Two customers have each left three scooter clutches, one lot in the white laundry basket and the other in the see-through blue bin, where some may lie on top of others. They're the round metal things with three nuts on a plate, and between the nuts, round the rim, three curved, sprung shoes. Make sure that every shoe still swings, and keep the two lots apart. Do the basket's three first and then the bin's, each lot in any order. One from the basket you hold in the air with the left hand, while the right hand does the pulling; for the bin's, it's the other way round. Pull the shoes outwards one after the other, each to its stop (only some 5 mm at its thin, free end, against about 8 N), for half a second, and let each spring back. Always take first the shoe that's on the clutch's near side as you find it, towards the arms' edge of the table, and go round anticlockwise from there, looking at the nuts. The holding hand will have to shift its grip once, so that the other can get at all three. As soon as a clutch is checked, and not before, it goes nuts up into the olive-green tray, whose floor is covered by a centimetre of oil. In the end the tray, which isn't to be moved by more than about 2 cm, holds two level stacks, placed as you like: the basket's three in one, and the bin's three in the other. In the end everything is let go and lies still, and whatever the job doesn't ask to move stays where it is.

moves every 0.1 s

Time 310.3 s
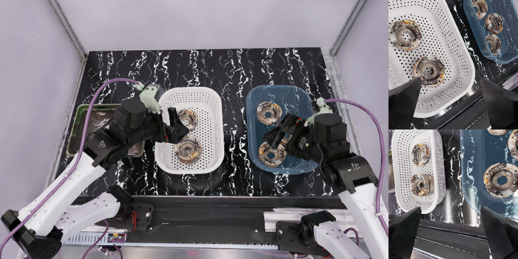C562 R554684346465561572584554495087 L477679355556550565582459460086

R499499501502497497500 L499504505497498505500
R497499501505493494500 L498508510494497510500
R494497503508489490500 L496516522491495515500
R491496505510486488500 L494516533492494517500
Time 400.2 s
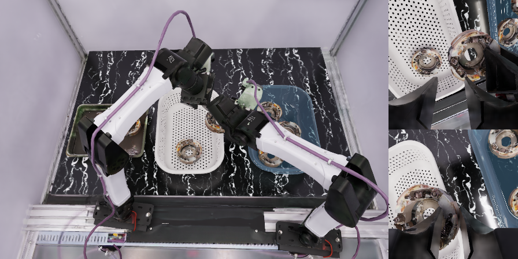C562 R523694371511564576592522467025 L499680375531590531593478472040

R509492502506519501490 L509519498495474493500
R509493502506519500490 L509519496495474493500
R509493503506516499490 L507517497496479495500
R511494503506515498490 L508515499496480495500
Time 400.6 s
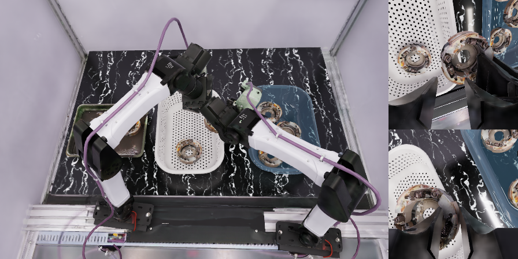C562 R522694370519565574588522458025 L500681373532589533595470487040

R512495503506514497490 L508515501496480495500
R512494504507513497490 L506518501496483497500
R512493505507510498490 L504518501496486499500
R512492505507508498490 L503517502497489500500
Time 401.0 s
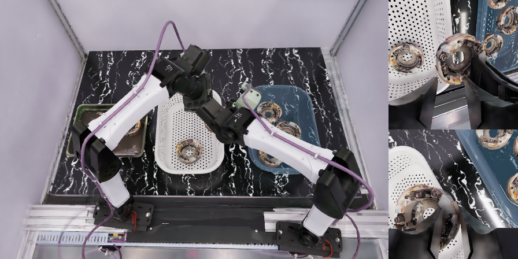C562 R523695369523565572586522453025 L501681373533588535594466495040

R512491506507507498490 L502516502497491501500
R511491506507507498490 L502517501498492501500
R511491506507507497490 L501517501498492502500
R511491506507506497490 L501516500498493502500
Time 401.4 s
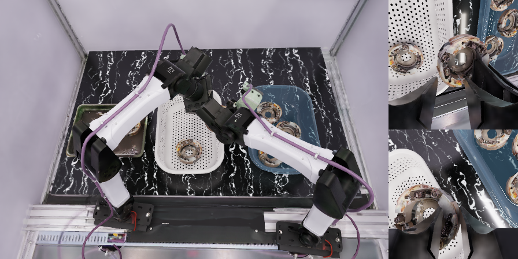C562 R523695370525564572584522451025 L501684373532588535594467499040

R509492505506505497490 L501509501498495501500
R507493504505503498490 L501505502499496500500
R505495503503502499490 L500503502
R502497502 L500504501
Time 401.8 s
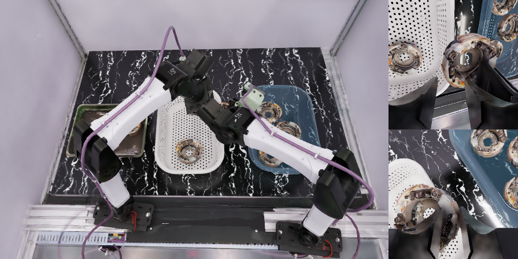C562 R525693371529560574583523449025 L502684374530588536594466503040

R501498501 L499503500
L500503499
L500503499
L499503499
L500503499
L500503499
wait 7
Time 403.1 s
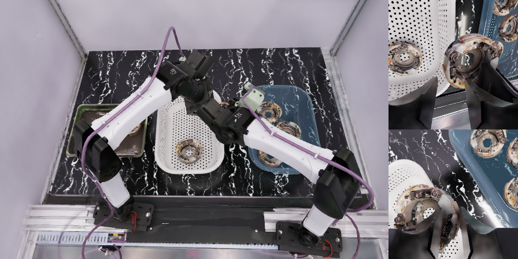C562 R525693371529560574583523449025 L502685374530589536594467504040

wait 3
L502505499
L504511498500498500500
L505515500
L507513503
